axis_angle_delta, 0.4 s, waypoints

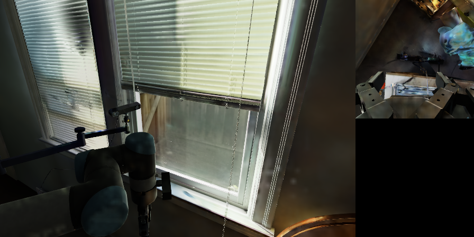R 329 3 320, -1 -1 -100, -65 -76 2, 85. Camera 83 -366 832, 68 64 -34, 69 -73 0

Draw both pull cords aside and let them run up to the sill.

position: 2.4 -0.5 -0.5
